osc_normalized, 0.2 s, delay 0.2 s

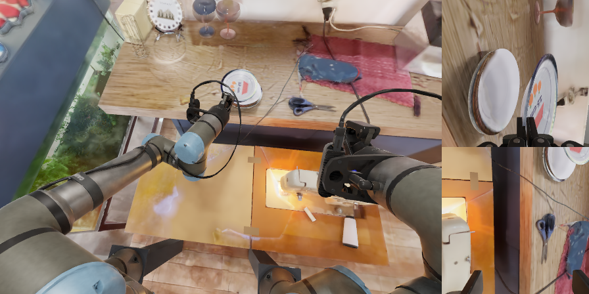R 405 -332 435, 58 -1 -82, 82 0 58, 87. L 652 -75 280, 87 -30 -40, 38 -13 92, 4. Camera 235 -103 843, 36 8 -93, 10 -99 -5

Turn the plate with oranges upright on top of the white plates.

[0.000, 0.000, 0.000, 0.000, 0.000, 0.000, -1.00, 0.072, -0.027, -0.086, 0.007, 0.030, 0.001, 1.00]
